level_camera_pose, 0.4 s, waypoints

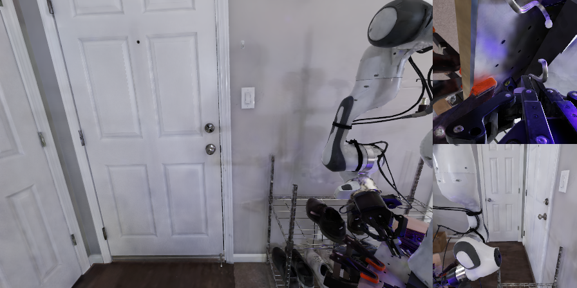R 488 438 394, -12 51 -85, 56 -67 -49, 5. Camera 499, -1 26 97, 100 4 0
R622609349488551415556433451005

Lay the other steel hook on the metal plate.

R621614348486553416557435450019
